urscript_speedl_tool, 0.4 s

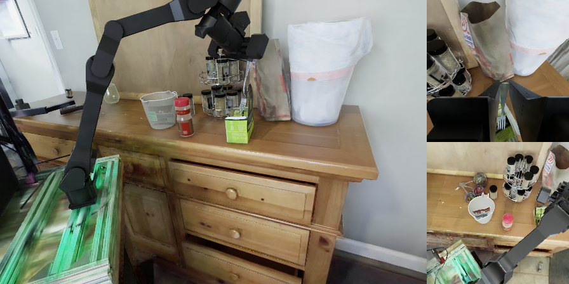R 99 98 745, 56 58 59, 72 0 -69, 10. Camera 344, -3 45 89, 100 8 0

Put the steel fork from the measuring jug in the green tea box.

speedl(in_tool([-0.056, -0.048, 0.046, 0.09, -0.20, -0.35]), a=5)
rq_move(235)
